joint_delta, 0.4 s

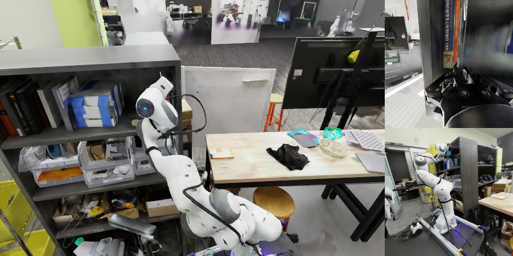R joints -62 -57 52 -99 8 142 35, 552 223 738, 89 -43 -12, 43 90 0, 25. Camera -451 469 1129, 78 -32 -54, -37 -93 0

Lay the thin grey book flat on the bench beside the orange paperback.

R503495497492501503501499
